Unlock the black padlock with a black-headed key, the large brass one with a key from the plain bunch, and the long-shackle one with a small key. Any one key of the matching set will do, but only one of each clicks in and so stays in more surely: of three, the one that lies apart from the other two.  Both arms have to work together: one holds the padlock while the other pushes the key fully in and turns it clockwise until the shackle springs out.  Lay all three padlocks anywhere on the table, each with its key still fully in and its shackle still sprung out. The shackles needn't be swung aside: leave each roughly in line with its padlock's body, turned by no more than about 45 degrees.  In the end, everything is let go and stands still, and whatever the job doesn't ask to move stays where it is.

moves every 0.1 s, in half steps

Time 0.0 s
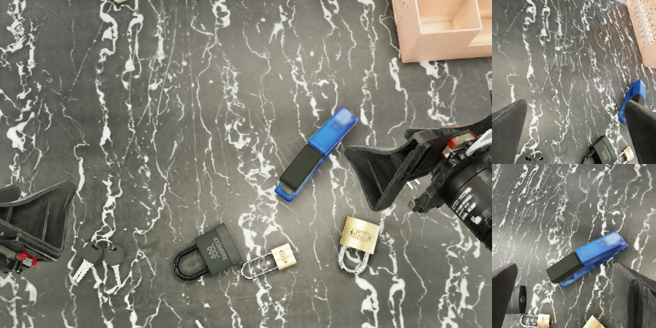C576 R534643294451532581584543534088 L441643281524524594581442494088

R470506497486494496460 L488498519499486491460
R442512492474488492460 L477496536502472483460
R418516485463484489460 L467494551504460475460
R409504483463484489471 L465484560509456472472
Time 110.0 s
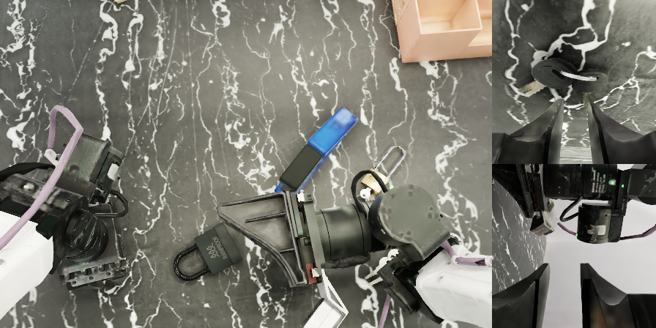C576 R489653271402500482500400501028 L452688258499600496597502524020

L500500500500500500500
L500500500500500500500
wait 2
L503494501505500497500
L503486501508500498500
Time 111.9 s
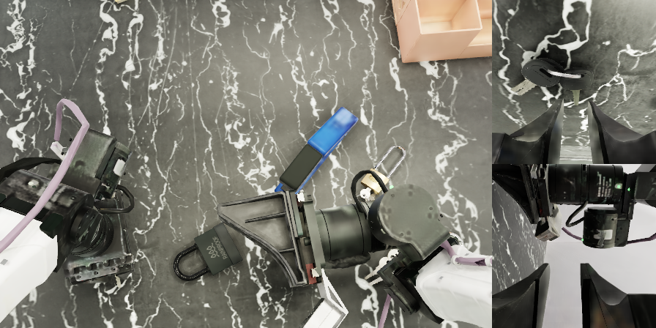C576 R489653271402500482500400501028 L453686260499600499598501522020

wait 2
L501504502
L501508502498500501500
L500512500495500503500
L500514500495500503500
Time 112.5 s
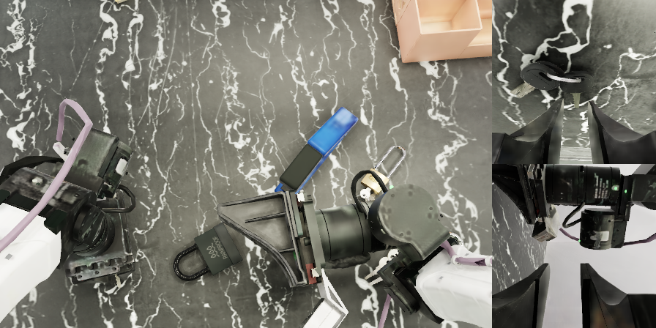C576 R489653271402500482499400501028 L453687260499600497598502522020

L500514500495498503500
L500512500496498500500
L501512502494498501500
L500514500494498501500
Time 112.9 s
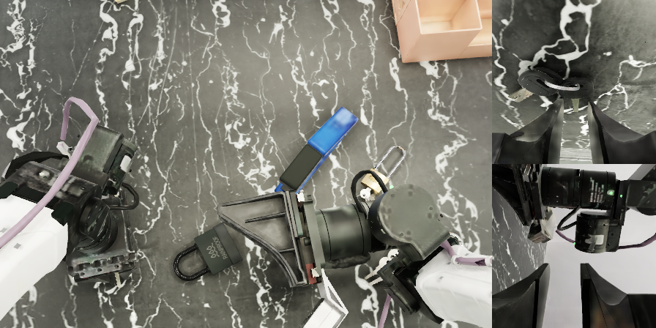C576 R489653271402500482499400501028 L454688260498600494598504521020

L499518498495498503500
L500500500500500500500
hold
hold
hold
L500502500
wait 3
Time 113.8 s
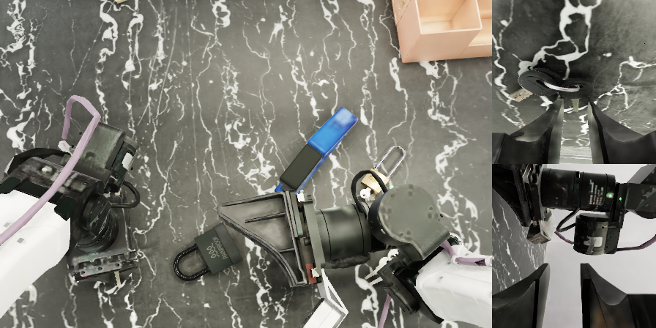C576 R489653271402500482499400501028 L454688260497600493598504521020

L500504500500500500480
L500504500500500500480
L499502498498500501488
L497502495498500501495
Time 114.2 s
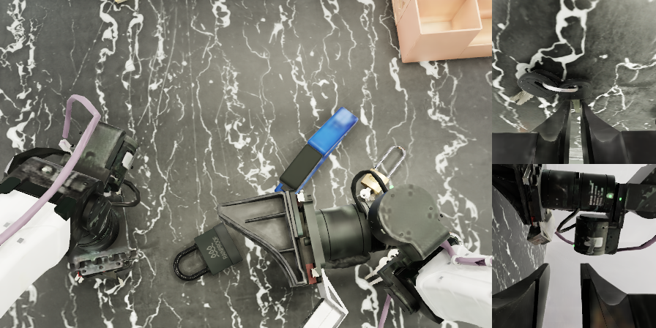C576 R489653271402500482499400501028 L454688261498600494598503521006

L497502495498500501495
L497502495498500501495
L497502495
L498502497
L497502495
L498502497
L498502497
L498502497
L498502497
L498502497
L498502497
L498502497
R497498499 L499472498
L499442498
L500434500
R496498500 L507408508502512499495
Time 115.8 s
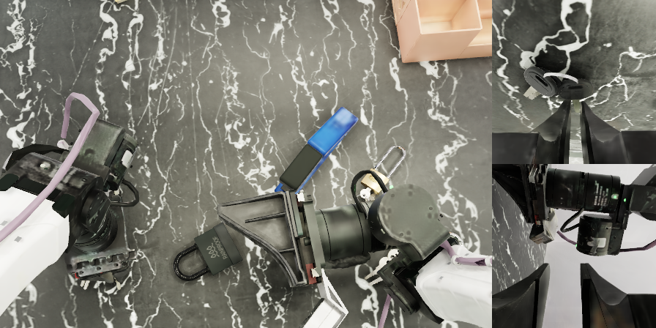C576 R489654271402500482499400501028 L454685260497600491598505521006

R495498499 L513390514505524497495
R495498499 L510404510505524497495
R494498501 L513414506505536497495
R495498503 L510426501501544497495
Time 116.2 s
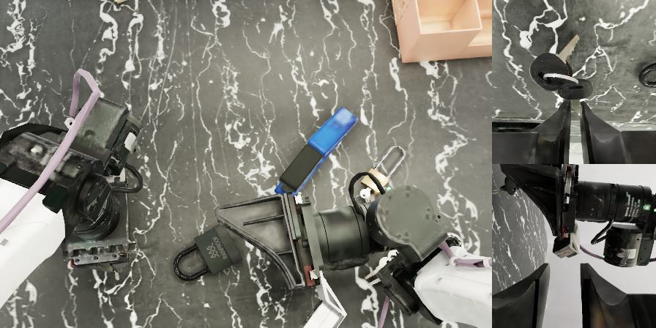C576 R489654270402501482499400501028 L456675262498600494600503509006

R493498504 L516432504501554497495
R493498504 L520438511502558496495
R493498504 L519450510501560497495
R491498505 L518458508499560498495
